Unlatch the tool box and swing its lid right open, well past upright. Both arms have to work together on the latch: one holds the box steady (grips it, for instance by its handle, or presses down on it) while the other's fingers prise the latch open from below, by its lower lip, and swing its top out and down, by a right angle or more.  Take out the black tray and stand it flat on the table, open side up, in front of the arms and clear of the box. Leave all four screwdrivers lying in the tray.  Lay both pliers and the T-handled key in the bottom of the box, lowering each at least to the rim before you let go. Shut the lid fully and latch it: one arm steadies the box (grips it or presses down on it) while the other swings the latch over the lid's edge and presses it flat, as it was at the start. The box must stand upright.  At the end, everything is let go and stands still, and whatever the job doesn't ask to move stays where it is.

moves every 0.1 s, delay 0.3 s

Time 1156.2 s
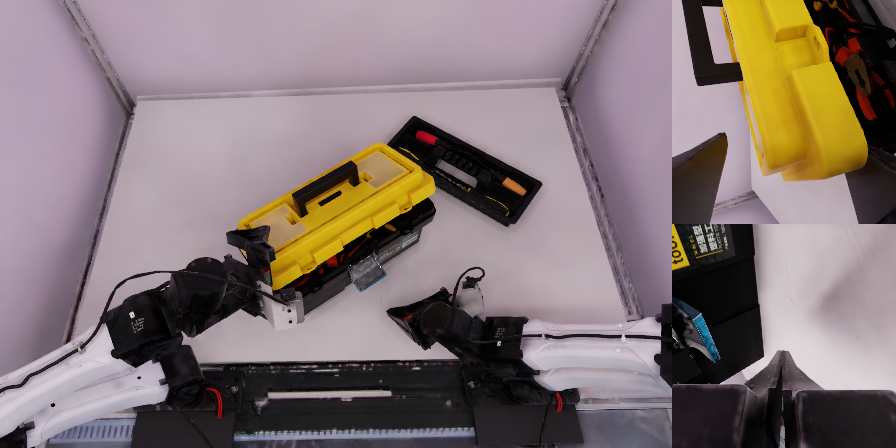C559 R518726335454558567537581455000 L466686345563540566502585447089

R493488502502500505500 L501495501
R493489503502500505500 L501494501
R493489503501500505500 L501495501
R493489502501500505500 L501494502
R494490502501500504500 L501495502
R494490502501500504500 L501495502
R494490502501500504500 L499499496502504500500
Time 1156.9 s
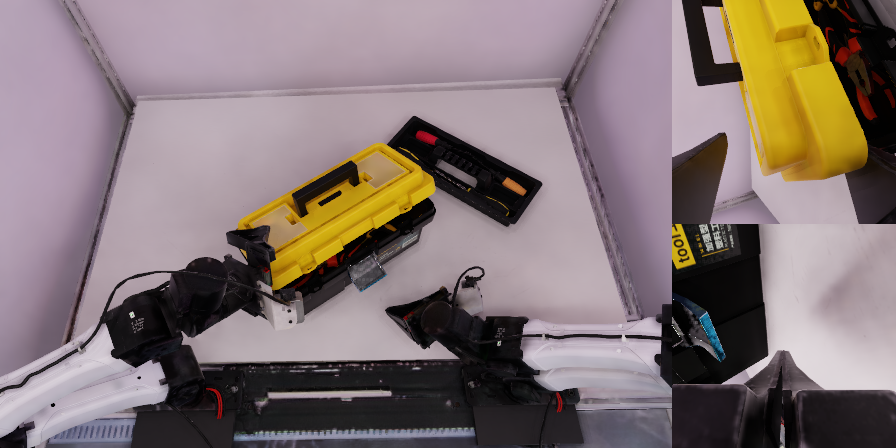C559 R518725336454557568536582455000 L466686345563540566502585447089

R494490502501500504500 L496503492503508503500
R494490502501500504500 L493505489503508504500
R494490502501500504500 L491509486501508504500
R494491502501500504500 L491511486499506505500
R495492502501500503500 L492514486498506506500
R496493502 L492516485498506507500
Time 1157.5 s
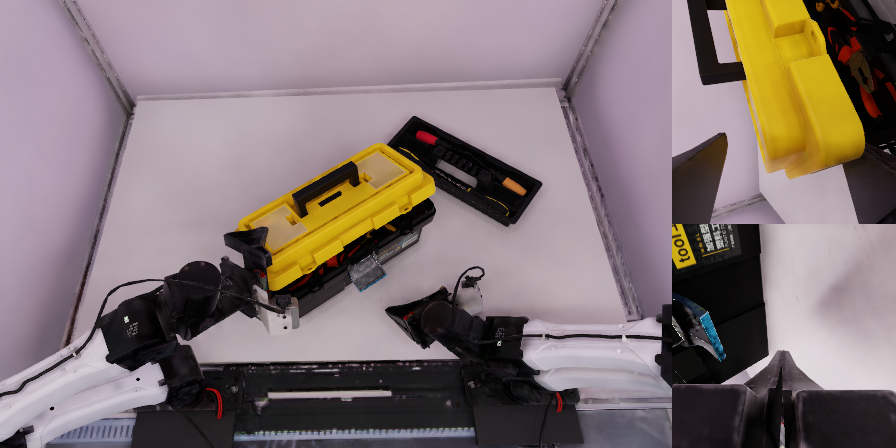C559 R518725336453557568536582456000 L464684344566537566499588452089

R497495501 L491516485498506507500
R497496501 L490512485498505505500
R498496501 L490510488498503504500
R498497501 L490510489497502504500
R498497501 L490512490496501504500
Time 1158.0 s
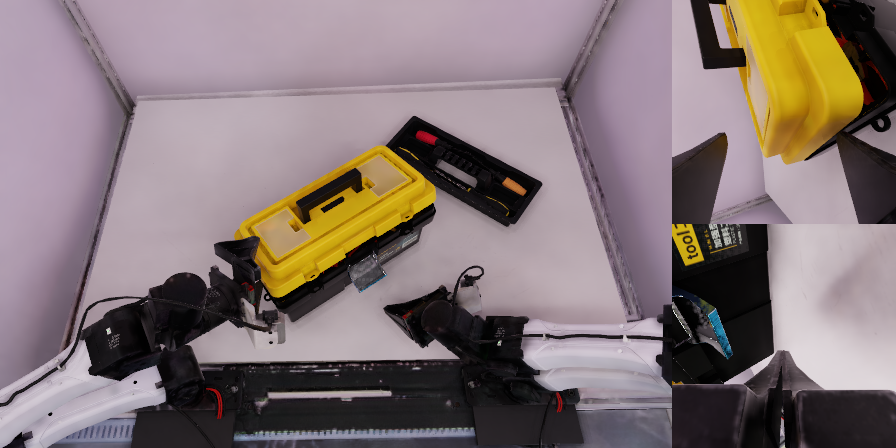C559 R517724336452556568534583456000 L460686340567538564494589454089

R498497501 L489512490496501504500
R498497501 L489510490496501503500
R498497501 L490510491496501503500
R498497501 L493510492495501503500
R498498500 L495509494495501503500
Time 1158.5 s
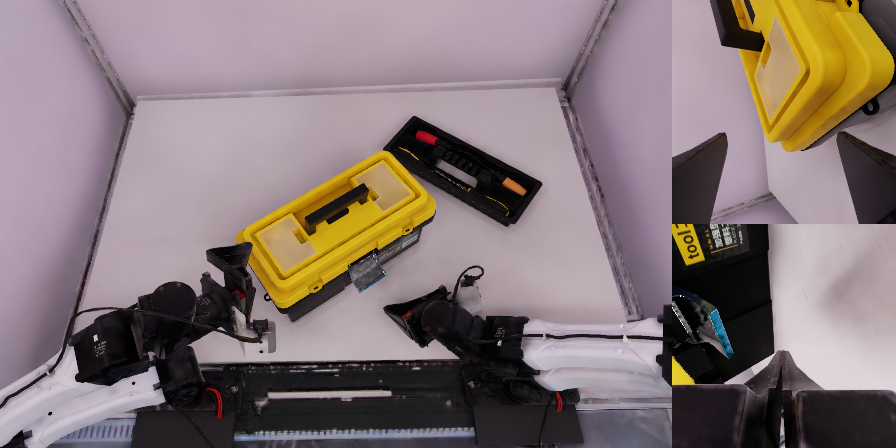C559 R517724336452556568534583456000 L458686337568537563493589455089

L497508495495501502500
L498506495496501501500
L499505494496501501500
L499505495496501501500
L498505495496501501500
